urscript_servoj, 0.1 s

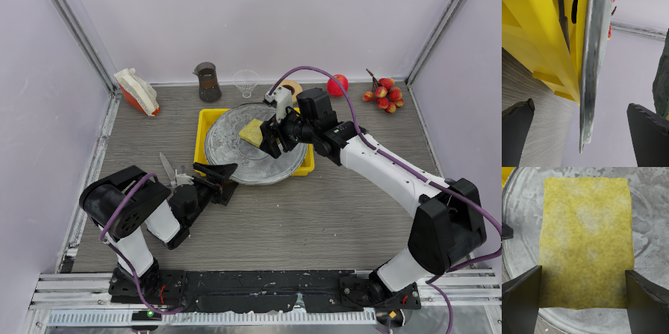R joints 33 93 73 -15 -19 -9, 359 -13 190, 47 69 -55, 81 -59 -5, 64. L joints -32 103 9 82 -7 -95, 299 99 78, 88 -42 -21, 22 -2 98, 76. Camera -115 2 853, 50 5 -87, 5 -100 -3
servoj([0.5729, 1.6232, 1.2737, -0.2617, -0.3237, -0.1642]) # right
rq_move(60) # right
servoj([-0.5621, 1.7944, 0.1492, 1.4326, -0.1205, -1.6652]) # left
rq_move(26) # left

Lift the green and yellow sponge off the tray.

servoj([0.4950, 1.6828, 1.3717, -0.3590, -0.6195, -0.3917]) # right
rq_move(184) # right
servoj([-0.4577, 1.5061, 0.0789, 1.0756, 0.0978, -1.5593]) # left
rq_move(24) # left
